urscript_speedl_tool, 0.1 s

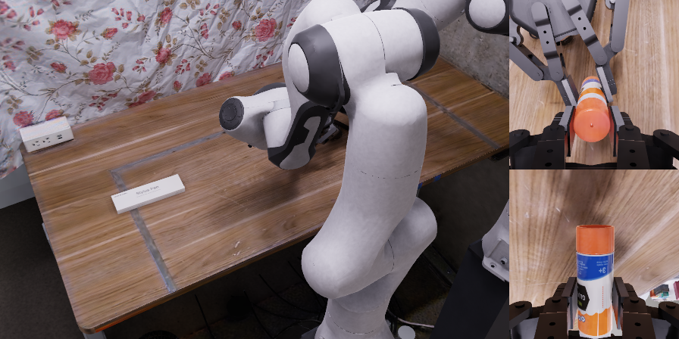R 132 933 1100, -46 70 -54, 76 0 -65, 25. L 96 895 1059, 46 71 53, 56 24 -80, 25. Camera 1032, 0 68 73, 100 1 0

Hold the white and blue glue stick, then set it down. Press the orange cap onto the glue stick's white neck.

speedl(in_tool([-0.010, -0.007, -0.005, 0.00, 0.00, 0.00]), a=5) # right
rq_move(255) # right
speedl(in_tool([0.002, -0.003, 0.046, 0.00, 0.00, 0.00]), a=5) # left
rq_move(254) # left
